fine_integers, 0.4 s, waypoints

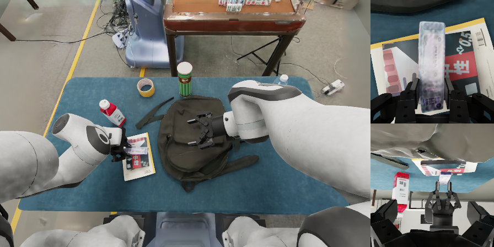R 381 -27 175, -2 88 -48, -100 -3 0, 85. L 334 252 70, 0 -30 -95, -100 -3 1, 29. Camera 130 -28 851, 40 3 -92, 1 -100 -2
38096,-2722,17461,-15937,15540,9419,8488,33433,25244,6957,20919,-20198,3141,2907

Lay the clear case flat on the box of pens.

38203,-2754,17420,-15707,15290,9646,8494,33496,25311,5510,20883,-20207,3223,29
